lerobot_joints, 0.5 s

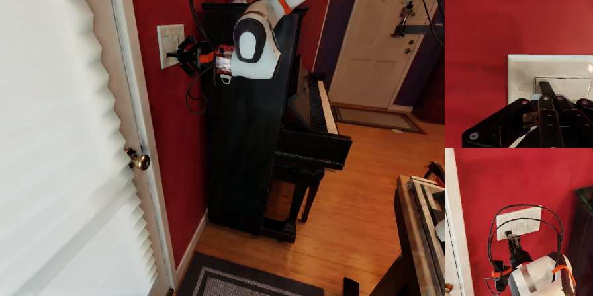R joints -10 33 4 -89 153 142 -70, 881 -45 363, 98 19 2, -2 0 100, 0. Camera 359 548 473, 41 -75 -52, -87 -49 3
{"j1.pos": -9.7, "j2.pos": 33.2, "j3.pos": 4.5, "j4.pos": -88.9, "j5.pos": 153.1, "j6.pos": 141.6, "j7.pos": -70.3, "grip.pos": 0}

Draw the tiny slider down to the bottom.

{"j1.pos": -14.6, "j2.pos": 28.3, "j3.pos": 4.5, "j4.pos": -95.8, "j5.pos": 147.6, "j6.pos": 137.7, "j7.pos": -66.1, "grip.pos": 21}
